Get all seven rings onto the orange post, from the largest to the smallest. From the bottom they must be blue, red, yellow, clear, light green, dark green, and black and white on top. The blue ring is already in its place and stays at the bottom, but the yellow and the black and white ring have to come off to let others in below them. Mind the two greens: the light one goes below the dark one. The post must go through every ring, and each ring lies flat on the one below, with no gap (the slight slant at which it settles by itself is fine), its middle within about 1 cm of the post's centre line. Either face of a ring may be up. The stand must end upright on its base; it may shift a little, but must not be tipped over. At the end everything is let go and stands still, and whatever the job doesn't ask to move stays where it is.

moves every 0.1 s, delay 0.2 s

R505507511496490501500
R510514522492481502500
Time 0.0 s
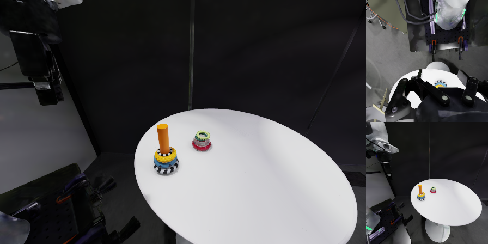C528 R435524311503597477439520577088e342456250

R516523535487471503500
R520528542482464504500
R523530546480461505500
R526528549480460506500
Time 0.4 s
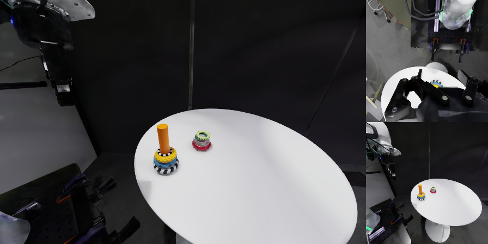C528 R437529316506596471426524563088e347452253

R527527551480460506500
R528526551480460506500
R527526552480460506500
R527526553481460506500
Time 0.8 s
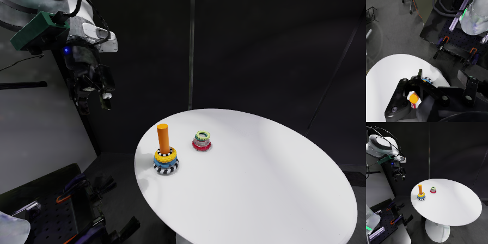C528 R443538329517589458407529524088e363443265

R526526553481460506500
R526527553481460506500
R525529552481460506500
R524531551481460506500
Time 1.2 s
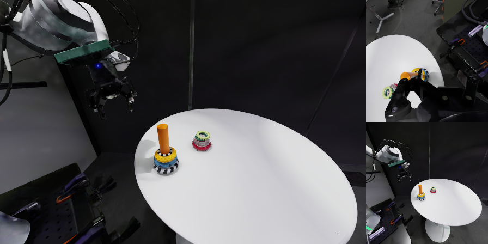C528 R449547343532582452405524479088e376439280

R523535548481460506500
R522538546482460505500
R522541535485467505500
R522544524488473504500
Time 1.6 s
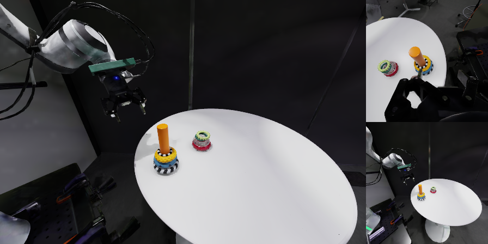C528 R455557356548574453421512439088e386440294

R521537512492483503500
R520530504496491502500
R516517502498496501500
R513506503
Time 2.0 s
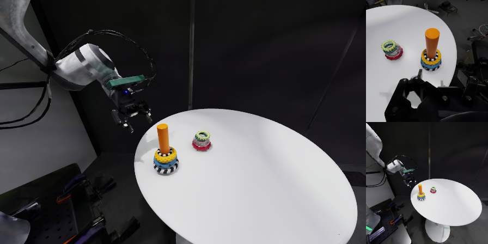C528 R460570362556571458439501420088e394443304

R509500505
R507497505
R506497505
R506497504
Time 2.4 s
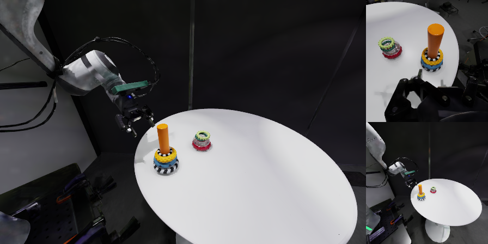C528 R462573361556571457440499420088e396445307

R505498503
R504499501
R503500500
hold
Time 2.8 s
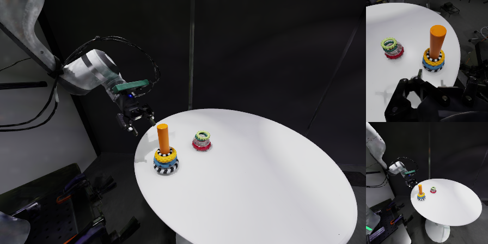C528 R463573362557571458441500419088e396445307

hold
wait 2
R508514494
R516528488
R525544480
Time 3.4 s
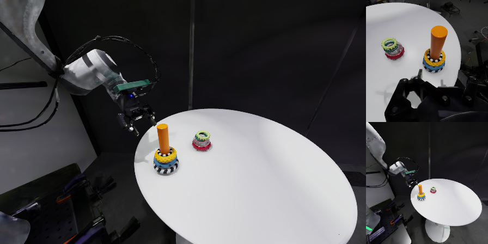C528 R464573362557571459442500419088e397445307

R529556474
R528552473
R525544475
R521527481502502499500
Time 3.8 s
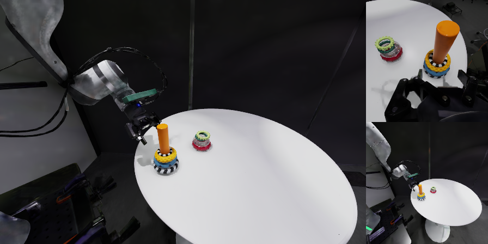C528 R472583357558571459443498418088e403448310

R518513487502502498500
R516504491502502498500
R514501492502502498500
R509500495502502498500
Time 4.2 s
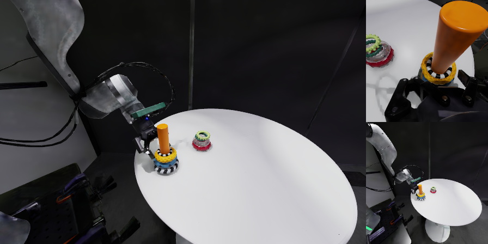C528 R479592350557571458443497418088e410451313

R504501498
hold
hold
hold
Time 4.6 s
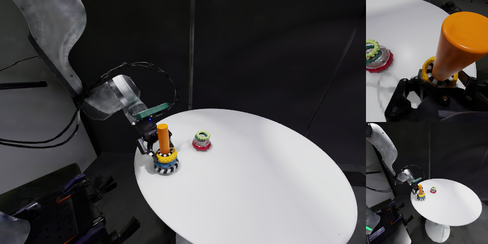C528 R482592348557571458442498418088e411451313

hold
hold
hold
hold
hold
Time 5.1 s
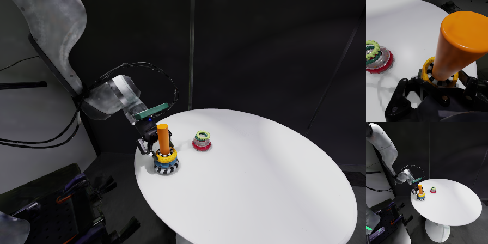C528 R482592348557571458442499419088e411451313

R500500501500500500476
R500500501500499500476
R500500500500499500478
R499500500500500500484
